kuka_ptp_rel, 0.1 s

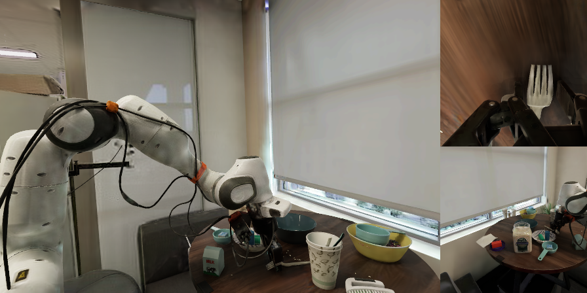R joints 10 6 -15 -125 -4 143 18, 600 -61 13, 21 -8 -97, 33 95 -1, 44. Camera 167 -568 416, 45 89 -5, 89 -45 -4

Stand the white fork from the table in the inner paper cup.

PTP_REL {A1 0.11, A2 -1.02, A3 -0.03, A4 -0.29, A5 -0.41, A6 -0.64, A7 0.25}
GRIP(43.2)
